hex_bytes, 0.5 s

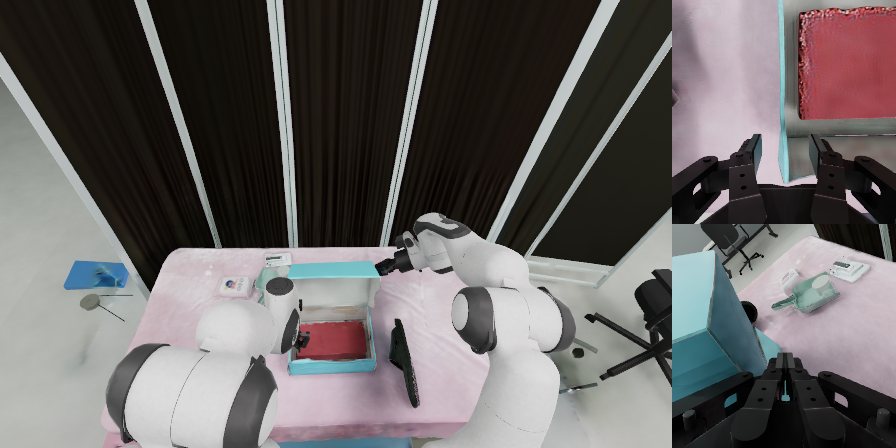R 133 960 719, -88 47 -5, 25 55 80, 2. L -122 1050 485, 0 100 -4, 100 0 3, 42. Camera 1165, 2 71 70, 100 -2 0

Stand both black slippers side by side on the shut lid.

79C7107DD8088067FAFEE79D65F65B7FC80B8066B7
